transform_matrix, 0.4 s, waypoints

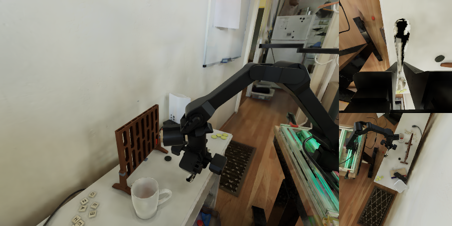R 394 81 75, -4 -29 -96, 97 -24 3, 10. Camera 330 565 502, 32 -86 -41, -94 -35 1
matrix: 0.241 0.970 -0.041 0.394 0.926 -0.242 -0.289 0.081 -0.290 0.031 -0.956 0.075; gripper: 0.010

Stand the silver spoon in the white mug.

matrix: 0.477 0.855 0.203 0.443 0.878 -0.457 -0.139 0.125 -0.026 0.244 -0.969 0.098; gripper: 0.001
